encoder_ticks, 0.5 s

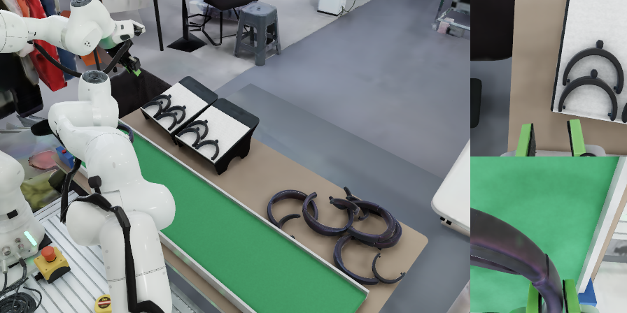R joints 62 51 7 -53 6 120 144, 309 379 110, -6 31 -95, -98 -20 0, 15. L joints 14 -12 -4 -127 -1 141 1, 587 509 244, 42 7 -91, 17 -98 0, 25. Camera -104 -720 1051, 52 52 -67, 71 -71 0
2757,2633,2124,1442,2112,3413,3688,15,2211,1913,2000,598,2037,3658,2065,25

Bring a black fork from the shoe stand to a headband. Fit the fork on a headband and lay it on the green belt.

2773,2697,2115,1472,2102,3446,3699,0,2211,1913,2000,598,2038,3659,2064,25
